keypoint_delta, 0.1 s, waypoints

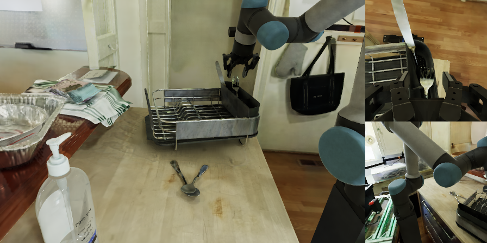R 225 249 956, 2 90 43, 100 -4 5, 50. Camera 461, 2 44 90, 100 -4 0

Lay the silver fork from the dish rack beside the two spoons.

R501521510502500499493501501
